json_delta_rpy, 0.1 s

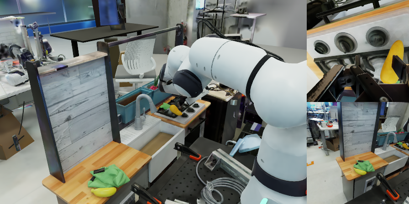R 595 -569 92, 23 -37 -90, 32 90 -29, 51. Camera -29 538 724, 55 -71 -44, -79 -61 0

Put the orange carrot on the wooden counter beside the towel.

{"arm": {"grip": 0.60}}
